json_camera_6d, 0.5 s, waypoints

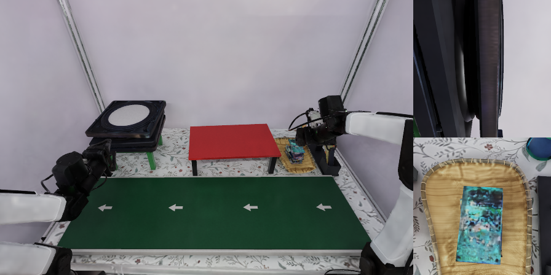R 397 12 826, 0 23 97, 100 -4 1, 80. L -335 35 731, 9 -59 80, -2 -81 -59, 48. Camera 667, -2 -80 -60
{"right": {"position": [0.397, 0.012, 0.826], "rotation": [-0.036, -0.972, 0.234, 0.999, -0.035, 0.006], "gripper": 0.080}, "left": {"position": [-0.335, 0.035, 0.731], "rotation": [-0.996, -0.036, 0.085, -0.021, -0.806, -0.591], "gripper": 0.048}}

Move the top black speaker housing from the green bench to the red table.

{"right": {"position": [0.397, 0.011, 0.826], "rotation": [-0.036, -0.970, 0.239, 0.999, -0.035, 0.007], "gripper": 0.079}, "left": {"position": [-0.337, 0.019, 0.744], "rotation": [-0.990, 0.106, -0.095, -0.029, -0.806, -0.591], "gripper": 0.047}}
